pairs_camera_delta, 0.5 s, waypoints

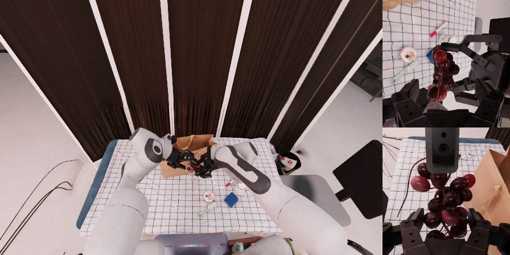R 33 223 889, -72 40 56, 6 -77 63, 58. L -9 191 841, 68 50 53, 73 -51 -46, 73. Camera 1129, 3 -70 -71

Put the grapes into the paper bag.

R: position x=+0 y=+0 z=+0 grip=-40 | L: position x=+20 y=+15 z=+16 rotation rx=+0.4 ry=+0.0 rz=+0.0 grip=-40
